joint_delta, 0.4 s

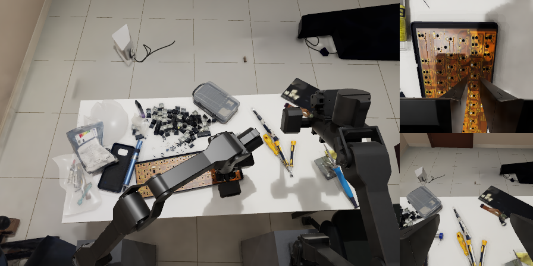R joints 1 69 74 -43 0 1, 351 -304 283, 78 1 -62, 1 -100 -1, 86. L joints -58 134 121 -73 -3 24, 259 -84 64, 9 -3 -100, -99 -15 -9, 13. Camera 13 4 900, 41 -2 -91, -4 -100 1

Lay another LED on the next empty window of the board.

L502495514481501503499
